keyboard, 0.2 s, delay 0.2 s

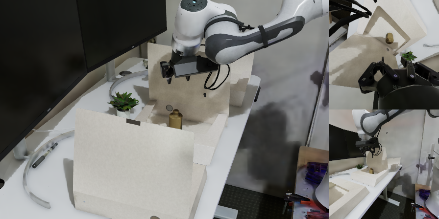R 51 522 1122, -9 88 47, -96 6 -28, 63. Camera 745, 0 50 87, 100 -1 0

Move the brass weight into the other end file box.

> d2 f12 s1 e2 z5
